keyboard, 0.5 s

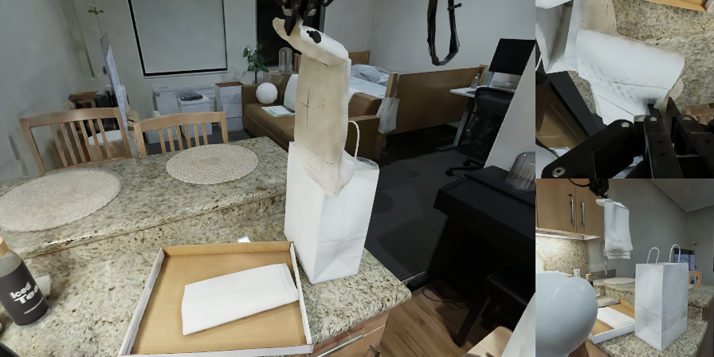R 38 5 453, -15 84 52, -96 0 -27, 9. Camera 649, 0 49 87, 100 0 0

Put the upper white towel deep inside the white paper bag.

> d49 r7 w20 x9
